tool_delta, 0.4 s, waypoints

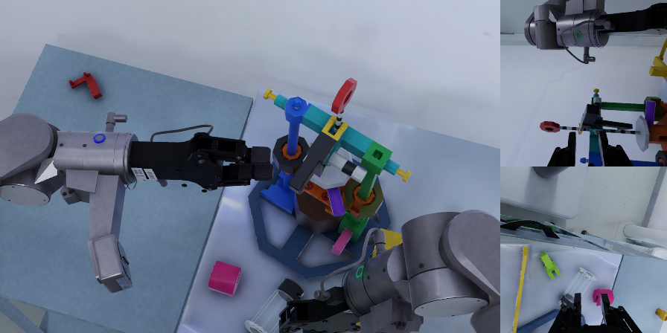R 56 917 202, -45 89 -2, -89 -45 1, 24. L 10 775 347, 99 -10 -7, 9 99 -5, 29. Camera 1031, 0 91 41, 100 0 0

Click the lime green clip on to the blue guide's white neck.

R516465530544506464501 L500500500500500500501
